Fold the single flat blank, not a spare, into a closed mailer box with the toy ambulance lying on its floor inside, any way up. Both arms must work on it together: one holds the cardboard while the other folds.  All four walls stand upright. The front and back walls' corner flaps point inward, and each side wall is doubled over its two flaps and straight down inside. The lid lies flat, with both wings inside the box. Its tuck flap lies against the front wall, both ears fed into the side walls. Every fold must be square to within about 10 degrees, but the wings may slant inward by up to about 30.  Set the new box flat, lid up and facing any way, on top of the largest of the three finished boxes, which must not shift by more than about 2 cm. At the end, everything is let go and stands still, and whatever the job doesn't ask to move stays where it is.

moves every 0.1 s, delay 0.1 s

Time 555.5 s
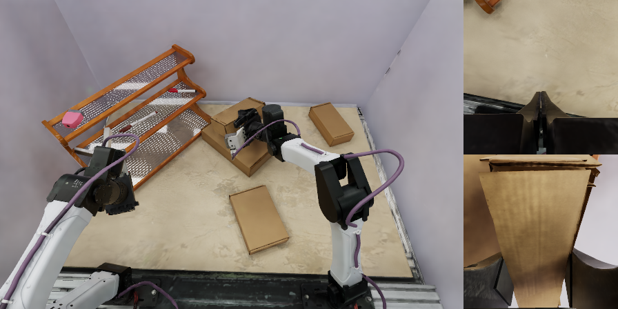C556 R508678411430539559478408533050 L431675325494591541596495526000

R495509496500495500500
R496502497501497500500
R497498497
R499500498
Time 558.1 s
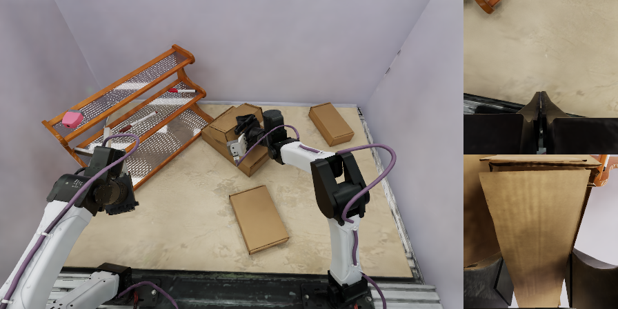C556 R507684410425539553475408531050 L431675325494591541596495526000

R500511501
R500511501
R500510501
R500506500
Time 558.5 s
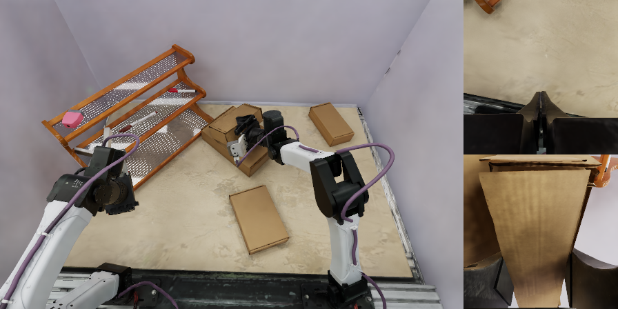C556 R506685410424538553475408530050 L431675325494591541596495526000

R500503500
R500503499
R500503499
R500503499
R500503499
R500503499
R500503499
R500503499
R500503499
R500503499
R500502500
hold
R500501500500500501514
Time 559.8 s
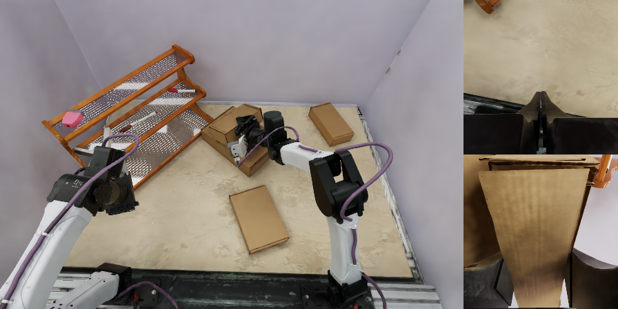C556 R507686410424538553475408530050 L431675325494591541596495526000

hold
R500500500501500502508
R501496500502500503500
R500493501503500504507
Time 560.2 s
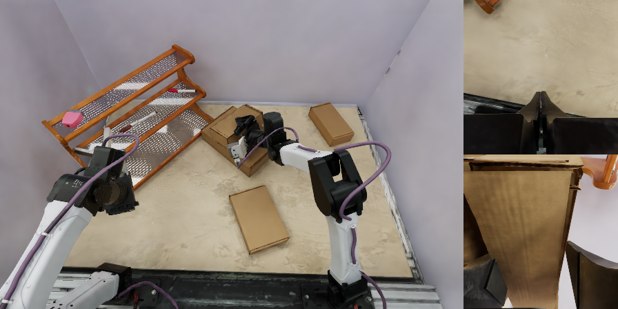C556 R506688410424539552474408531061 L431675325494591541596495526000

R500491502504500504509
R500491502505501504514
R501494501504501503508
R501495501503501502505
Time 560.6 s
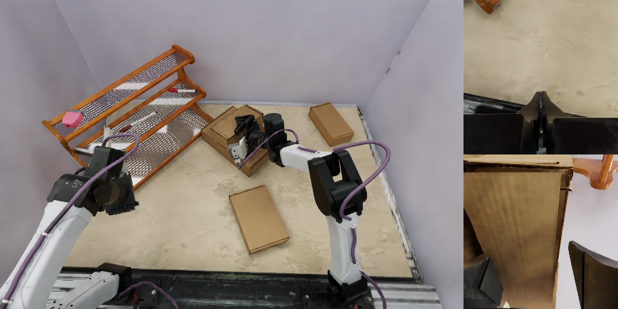C556 R506688410422536552477407529072 L431675325494591541596495526000

R502497501
R502498501
R502498501
R502498501
R501498501
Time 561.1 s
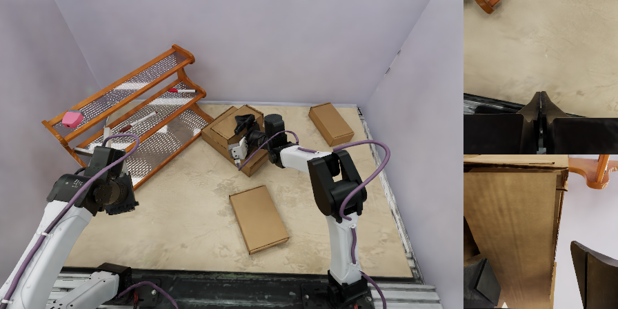C556 R506687409422534553477406527075 L431675325494591541596495526000

R501498501
R501498501
R501498501
R501498501
R501498501
R501498501
R501499501
R501498501
R501498501
R501498501
hold
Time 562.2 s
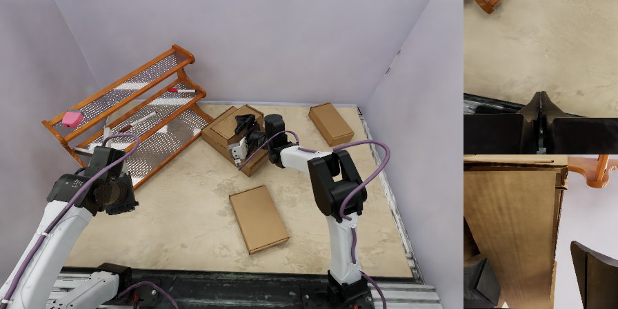C556 R507687410422534553478406528075 L431675325494591541596495526000

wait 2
R501498498
R503498497
R508497492
R512497488
R516497484
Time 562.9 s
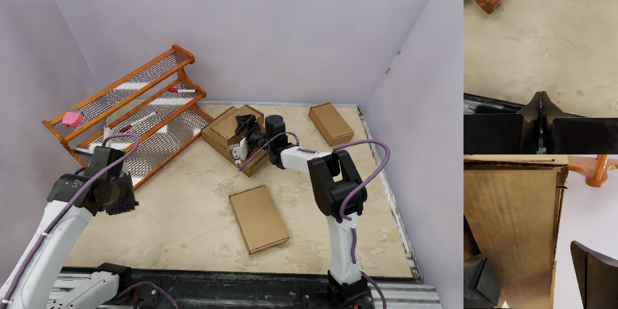C556 R507687409422533554479406526075 L431675325494591541596495526000

R517498483
R516497482
R515497482
R515497481
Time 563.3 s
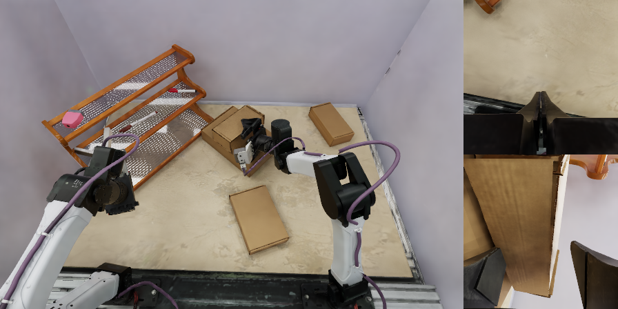C556 R512687405423533555479406526075 L431675325494591541596495526000

R514497481
R514497480499497500500
R513497480499497500500
R512496479499497500500
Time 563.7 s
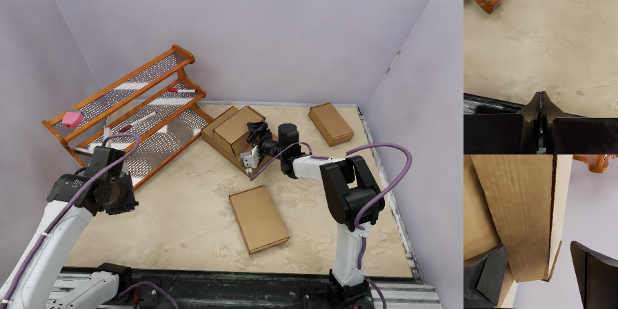C556 R518687401424533556479406527075 L431675325494591541596495526000

R510496480499497500500
R507495483499496500500
R505494486499496500500
R504492487499496500500
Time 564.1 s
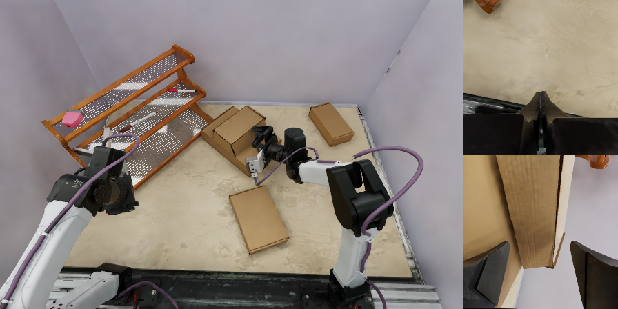C556 R522687397424534556479406528074 L431675325494591541596495526000

R503491487500497500500
R503490487500497500500
R502489487500496500500
R501488490501496500500
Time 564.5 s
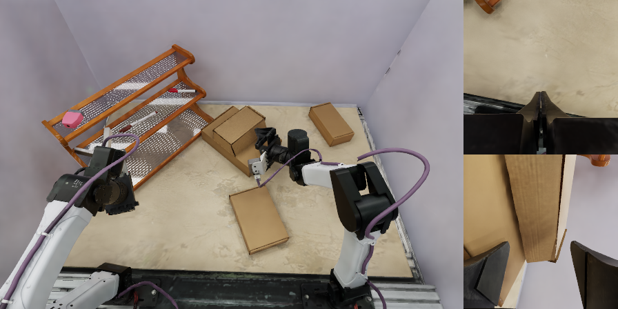C556 R524687395424534556479407529074 L431675325494591541596495526000

R500488491501496500500
R498489492501496500500
R497490492501496500500
R496491492501496500500
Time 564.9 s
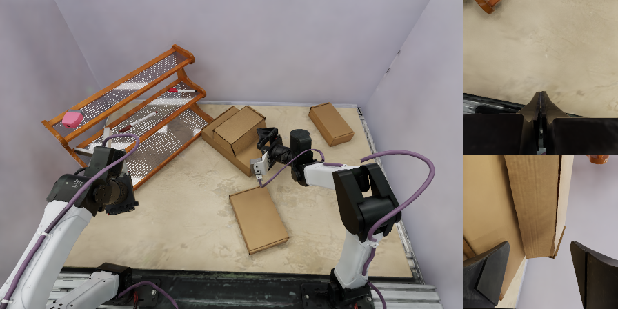C556 R525686394424534556479407529074 L431675325494591541596495526000

R496491493501496500500
R496491493501496500500
R496490493501496500500
R496491494501496500500
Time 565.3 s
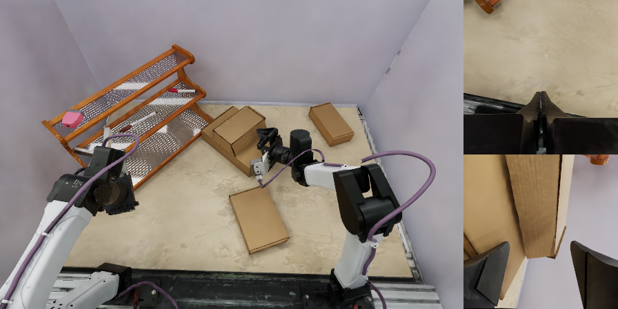C556 R525686393424534555479407529074 L431675325494591541596495526000

R497494496
R498500498
R499503499
R500503501
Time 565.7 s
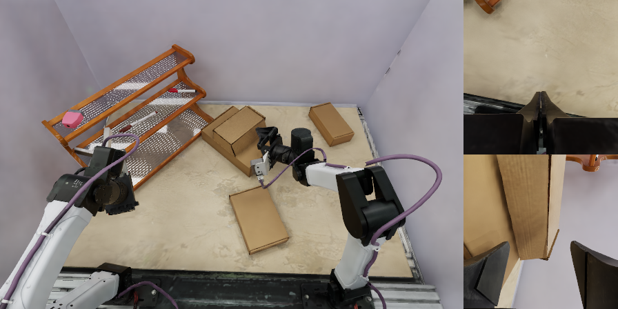C556 R524683392422534553478406527074 L431675325494591541596495526000

R500502501
hold
hold
R501501502
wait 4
R497501504
R495501506
R488501511
R483502515
R485503514
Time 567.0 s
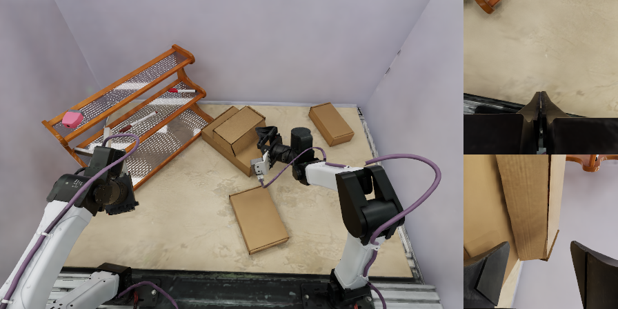C556 R524683392422533553478406527074 L431675325494591541596495526000

R484504510
R485504509
R489503509498503500500
R489504509498503500500
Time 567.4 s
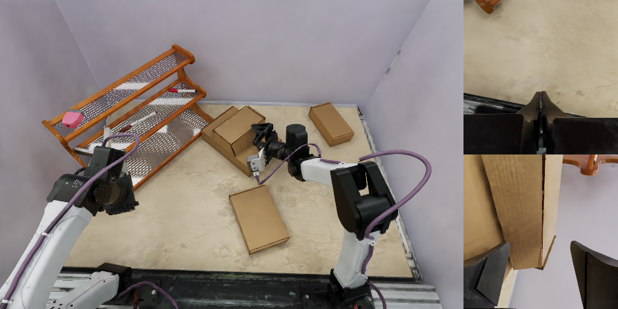C556 R520683396421533553478406525074 L431675325494591541596495526000

R490505508497503500500
R491505508498502500500
R490505509
R490505508
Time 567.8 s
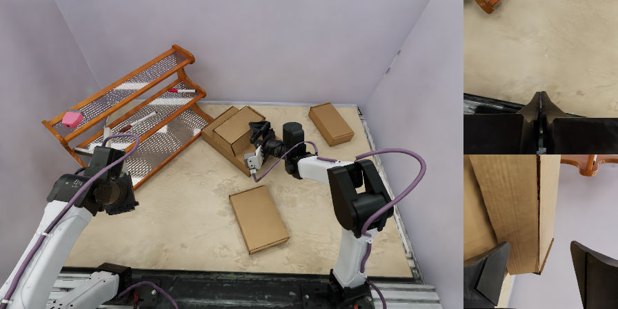C556 R518683398422533553478406525074 L431675325494591541596495526000

R490505508498502500500
R490504507
R491504506497502500500
R493504505497502500500
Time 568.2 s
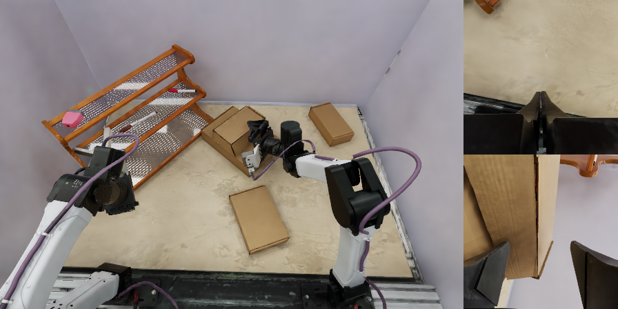C556 R517683400422533553478406525074 L431675325494591541596495526000

R494504504
R494505503
R494505502
R495505502
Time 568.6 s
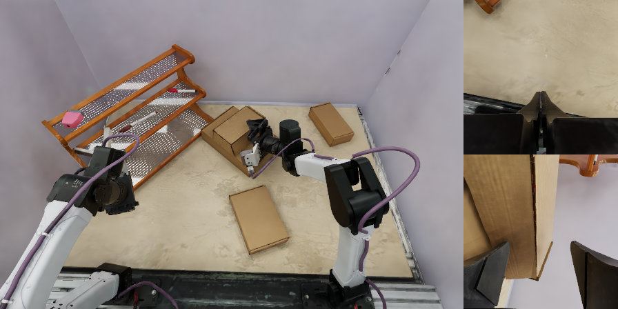C556 R516683401422533553478406526075 L431675325494591541596495526000

R498503501
hold
hold
hold
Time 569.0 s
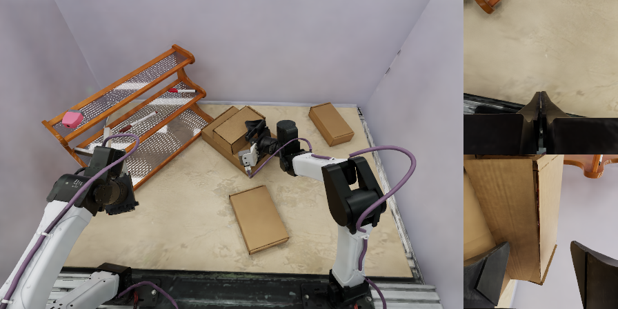C556 R515685401423534553478407528075 L431675325494591541596495526000

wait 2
R499499501
R499499502
R497500504
R495501505
R494502505
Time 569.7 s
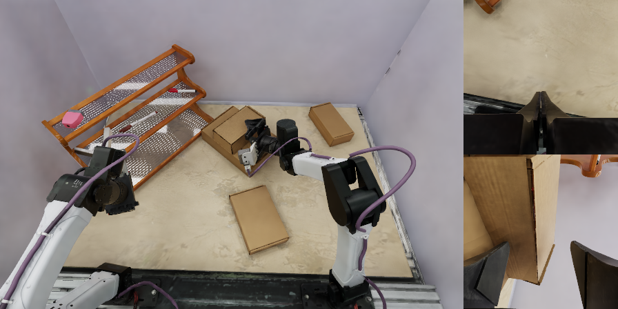C556 R515684402423534554479406528075 L431675325494591541596495526000

R494503503
R495502501
R496502500
R496503499
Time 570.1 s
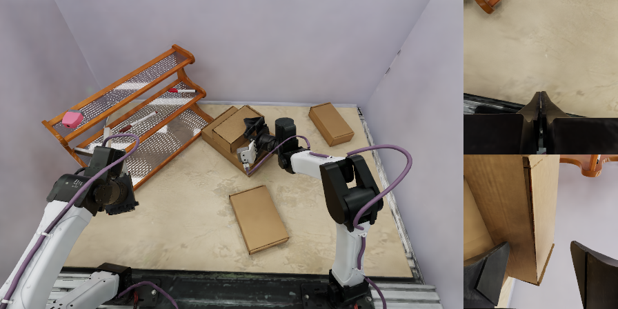C556 R514684403423534554479406528075 L431675325494591541596495526000

R497503499
R497503499
R497502498
R497501499
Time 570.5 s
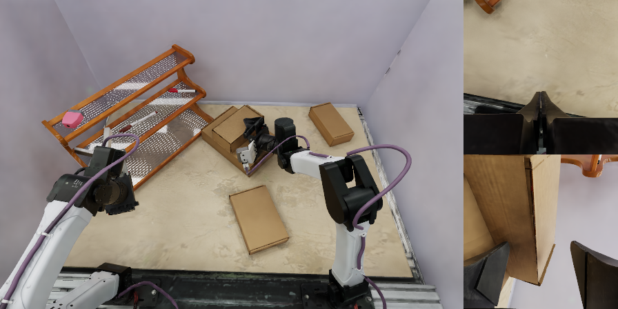C556 R514684403423534554479406528075 L431675325494591541596495526000

R498500499
hold
hold
hold
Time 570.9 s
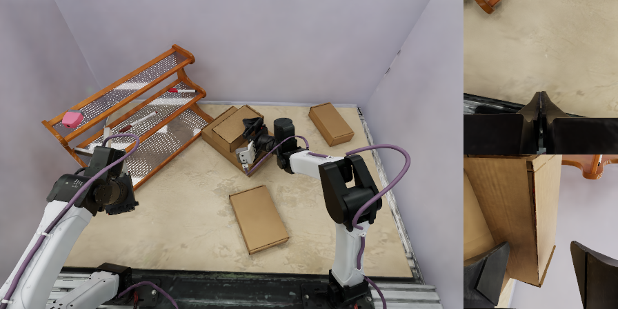C556 R513684403423534554478406528075 L431675325494591541596495526000

hold
R504499497
R507498493501499500500
R511497489
R514496485
R515492483
R515483485503499501500
R515482486503499501500
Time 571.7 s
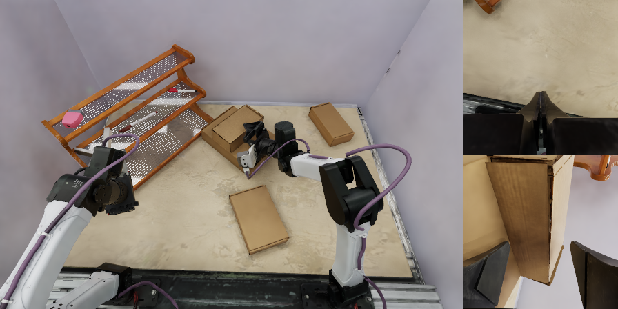C556 R514687401423536553477407530074 L431675325494591541596495526000

R512483490504498501500
R511484490504498501500
R511485489504498501500
R513485488504498501500
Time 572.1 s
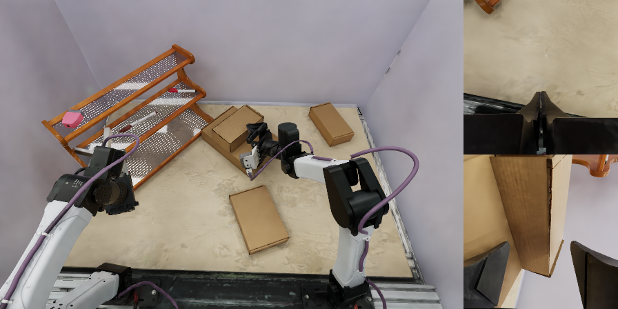C556 R516686399423536553478407531074 L431675325494591541596495526000

R512483489504498501500
R509481492505498501500
R507482493505498501500
R505485493505498501500
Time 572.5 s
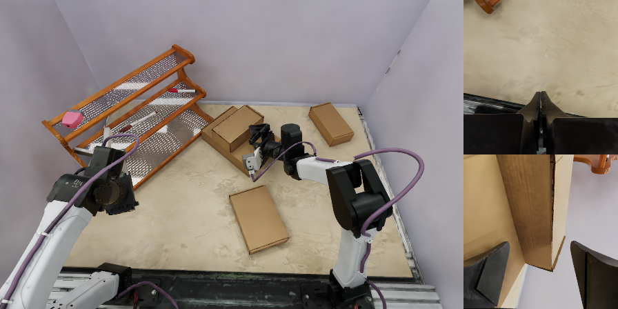C556 R519686397424536553478408532074 L431675325494591541596495526000

R505486493504498501500
R505486493504498501500
R504484495505498501500
R502487498504499501500
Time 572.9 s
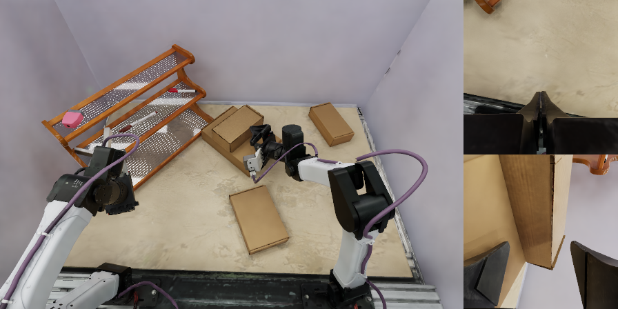C556 R519685396423536553478407531074 L431675325494591541596495526000

R501494500503499500500
hold
R500504500
R500505500
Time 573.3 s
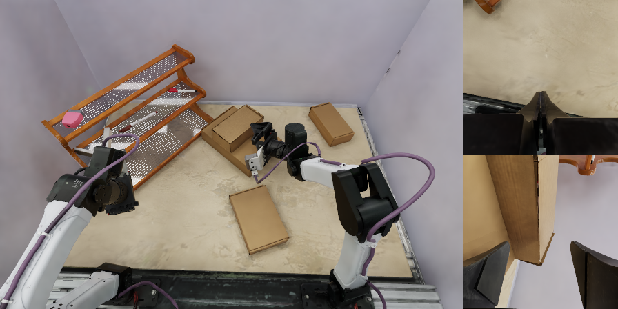C556 R520681395422533553478406527074 L431675325494591541596495526000

R500504500
R500504501
R500504501
R500503501
R500503501
R500503501
R500503501
R504500497
R508497493498500500500
R517490486496500500500
R525480479496500499500
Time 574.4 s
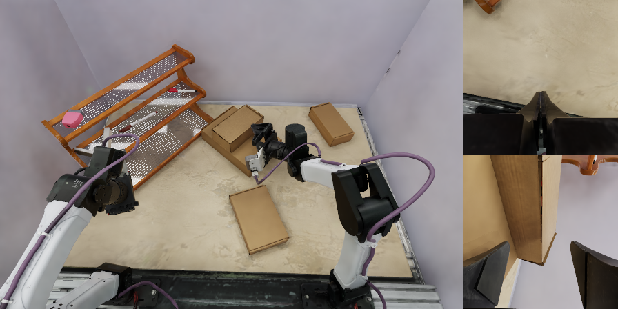C556 R521683395423534553478407528074 L431675325494591541596495526000

R526476471491500498500
R522480466487499497500
R515496461479499495500
R512514457472499494500
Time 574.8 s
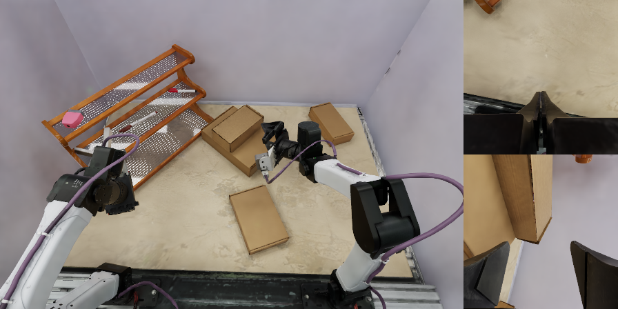C556 R528674389424537553478408533074 L431675325494591541596495526000

R511522456468500493500
R511518457468500493500
R511509458470501493496
R512504458471501493500
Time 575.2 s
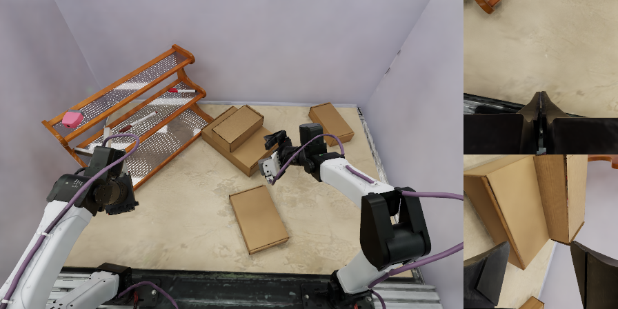C556 R531681379427554541473422556074 L431675325494591541596495526000

R513504457471501493495
R514505456470502493500
R515506455470502493500
R515507455469503492500
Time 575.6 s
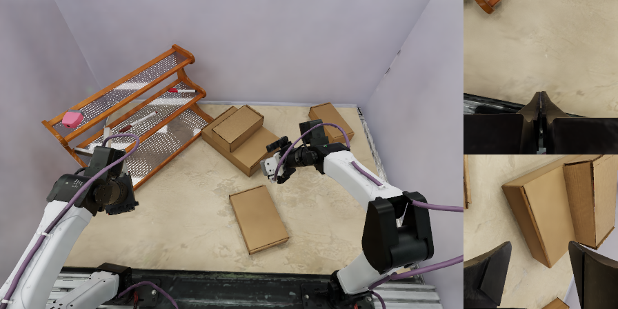C556 R533682370430566527469438572070 L431675325494591541596495526000

R515507454469503492500
R515509454468503492500
R516513454467503491500
R517516453465504490500
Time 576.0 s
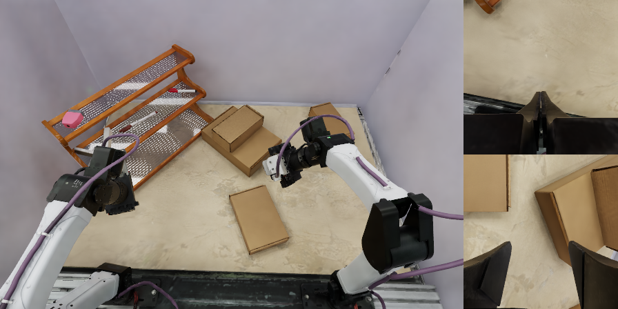C556 R535682361433574512467457584070 L431675325494591541596495526000

R517516454465504490495
R516513454466504490495
R515513457470503491495
R515514459473503492500
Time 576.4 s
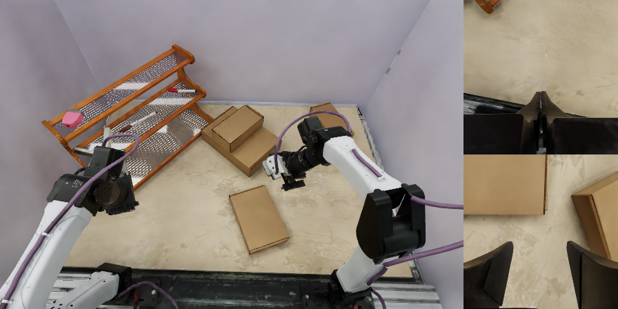C556 R538686353438578494467481593066 L431675325494591541596495526000

R514522461480503494500
R513528463486503496500
R511525469489502496500
R508522476494502498500
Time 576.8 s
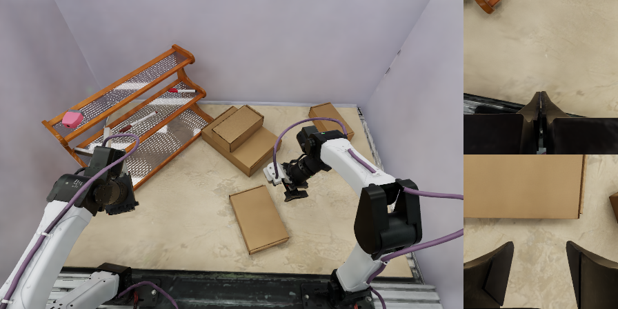C556 R540694343441578481468499595064 L431675325494591541596495526000

R504514487
R504516486
R502515488498501499500
R501511492
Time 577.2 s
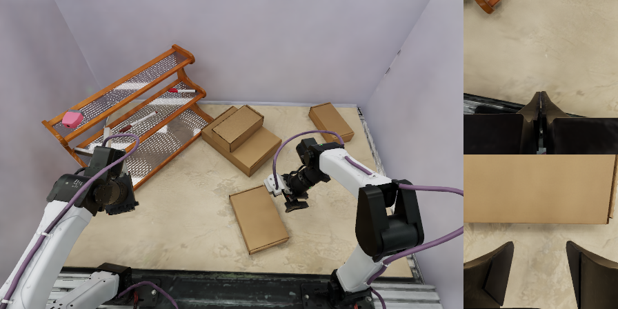C556 R541701339441578480468500595064 L431675325494591541596495526000

R500509492497501499500
R500509491496501499500
R500509489495502498500
R501509488495502498500
